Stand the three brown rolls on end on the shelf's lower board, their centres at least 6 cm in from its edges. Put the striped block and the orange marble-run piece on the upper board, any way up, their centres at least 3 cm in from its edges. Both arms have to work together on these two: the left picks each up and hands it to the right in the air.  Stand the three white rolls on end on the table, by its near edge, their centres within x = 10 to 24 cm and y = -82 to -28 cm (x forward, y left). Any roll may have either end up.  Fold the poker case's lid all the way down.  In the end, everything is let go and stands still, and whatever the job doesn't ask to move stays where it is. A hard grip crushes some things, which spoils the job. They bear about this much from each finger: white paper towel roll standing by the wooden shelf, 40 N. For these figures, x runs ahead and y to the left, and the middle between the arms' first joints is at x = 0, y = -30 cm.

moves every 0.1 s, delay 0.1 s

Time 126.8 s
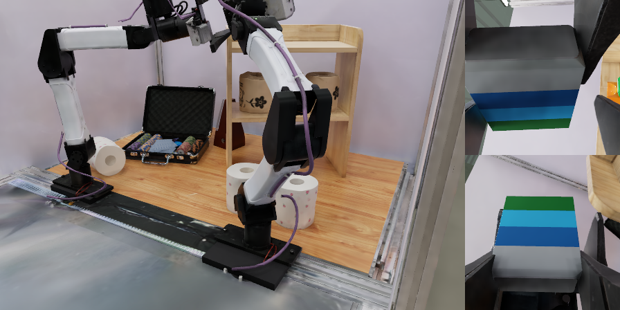C523 R503503509505482598530594516064 L505505516597477490524596514089

R499501499 L470536492498499508500
R500500499 L467551492495500515500
R501497498 L476549513486499524500
R501496498 L486548534478498532500
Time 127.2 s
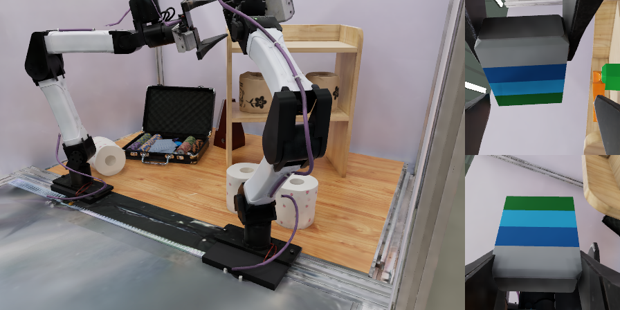C523 R503505509505484599529595514064 L495511513598482490520597512089

R514500500498506486490 L490545558474490533500
R526504502496512471490 L488542574473484532500
R540506507493518461490 L486548574474482530500
R546507510490520456490 L486555572475481529500
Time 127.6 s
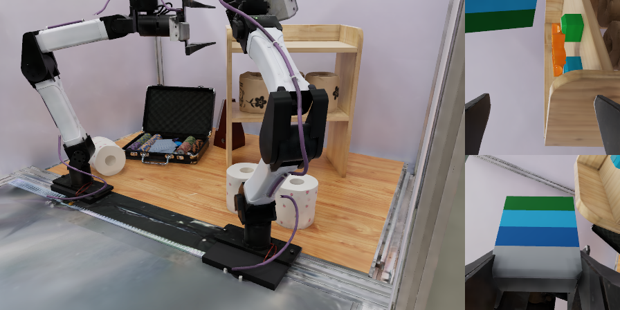C523 R508505509510484598539591511064 L490516532600504505496600492089

R548510513487520456490 L484559571476480527500
R549513515484520456490 L481557570476480525500
R550514514482518456490 L478553569477480522500
R551512513481517457490 L476550568478480520500
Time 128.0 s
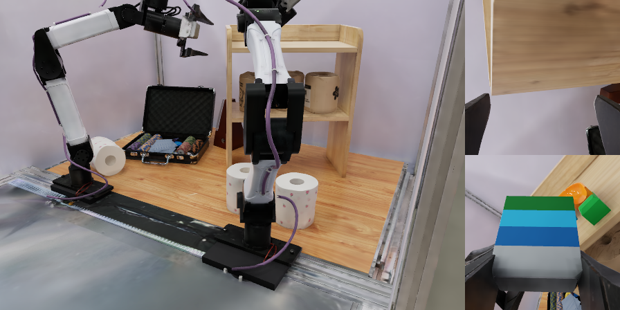C523 R523508514528488595569571489064 L485529556592530524479592468089

R553506513481516456490 L475551567479481519500
R554501514481515456490 L475551566480482518500
R554498517481512458490 L473552566481483516500
R556495520482510459490 L472551565482484514500
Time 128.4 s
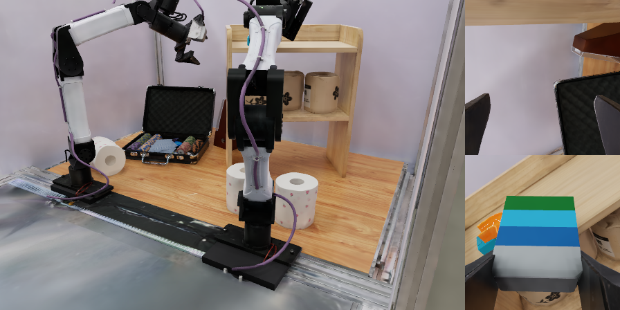C523 R543513520543495590586532461064 L477542583576552539474580445089

R550493532488505469490 L470550564484487513500
R542491542493501478490 L471548564486489512500
R532489548499499488490 L471548565487491510500
R527490550502499494490 L470548565488492509500
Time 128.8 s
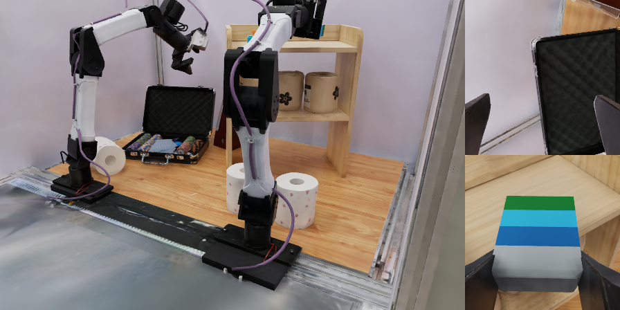C523 R558517531548499588587509452064 L468554603564564543476570432089

R523505543501499496490 L469549564489493507500
R521517537499500497490 L468549564491494506500
R515514523499500495490 L466552560491495504500
R510508514499500492490 L466553558490495503500
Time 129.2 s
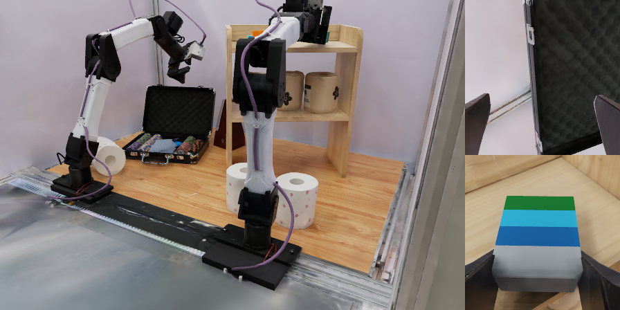C523 R565524545548503588588507452064 L458568626553572545481562424089

R506502506500500492490 L477539536492498502500
R504500502500500493490 L489523516494501501500
R503499501500500495490 L500511497496504500500
R503499500500500496490 L506500492498505499500
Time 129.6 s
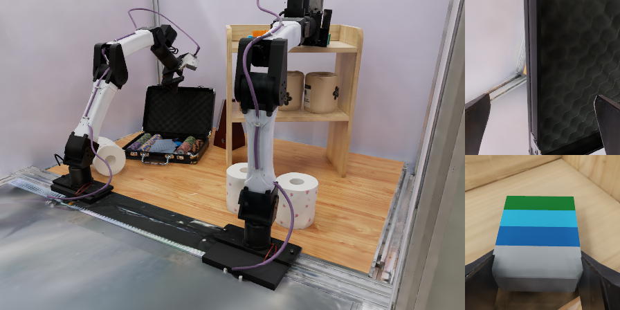C523 R566525548548501588588504452064 L448579639547576544486556418089

R503499500500500496490 L506500493499504499500
R503500500500500497490 L506500494499504499500
R502500500 L505500494499504499500
L503500495499503499500
